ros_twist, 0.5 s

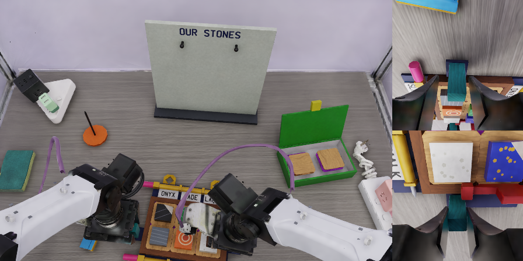R 213 -93 36, 6 28 -96, 99 -14 2, 22. L 243 148 33, 0 5 -100, 100 -10 0, 40. Camera -11 2 861, 54 -1 -84, -1 -100 1

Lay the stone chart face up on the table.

right_twist: {linear: {x: 0.000, y: 0.000, z: 0.000}, angular: {x: 0.00, y: 0.00, z: 0.00}}
right_gripper: {position: 0.000}
left_twist: {linear: {x: 0.000, y: 0.000, z: 0.040}, angular: {x: -0.01, y: -0.01, z: -0.01}}
left_gripper: {position: 0.040}
